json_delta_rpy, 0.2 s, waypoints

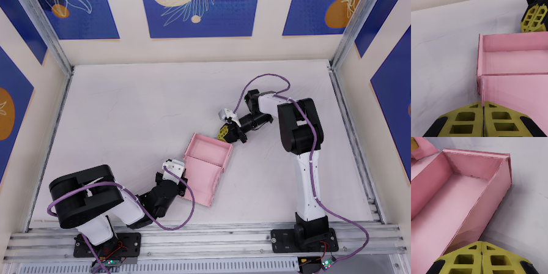R 367 -60 24, -27 85 -45, 95 17 -26, 0. L 240 83 58, 89 -31 -34, -36 -93 -7, 1. Camera -178 -5 964, 51 0 -86, -2 -100 -1

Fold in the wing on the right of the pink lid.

{"right": {"position": {"x": 0.4, "y": -0.8, "z": -0.2}, "rotation": {"roll": 0.2, "pitch": 0.6, "yaw": -0.1}}, "left": {"position": {"x": -0.8, "y": 1.8, "z": -0.9}, "grip": 0.00}}
